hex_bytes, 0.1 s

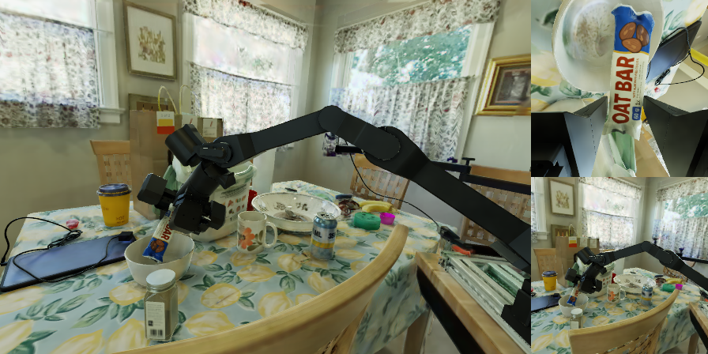R -202 229 525, -58 73 37, -81 -47 -35, 39. Camera 356, 1 21 98, 100 -7 0

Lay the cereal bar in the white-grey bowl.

8067FA803802807805967
